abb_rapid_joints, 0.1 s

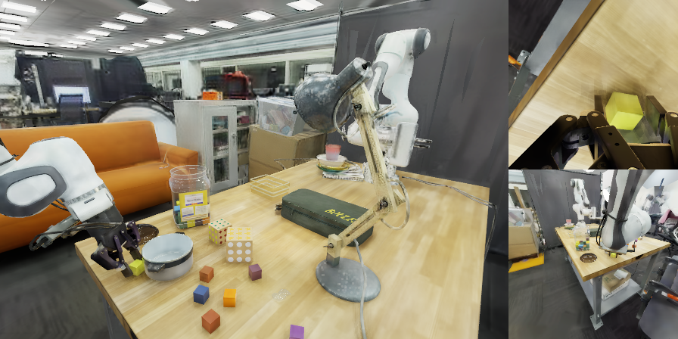R joints 69 45 -40 -141 51 174 53, 462 48 19, 20 -32 -93, 92 40 6, 45. Camera 143 -477 440, 84 46 -29, 49 -87 1
MoveAbsJ [68.6,45.1,-39.7,-141.3,50.6,174.3,53.1], vmax, fine, tool0;
g_MoveTo 44.8;

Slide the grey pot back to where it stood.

MoveAbsJ [68.8,45.7,-43.8,-137.4,49.1,163.1,56.5], vmax, fine, tool0;
g_MoveTo 45.0;
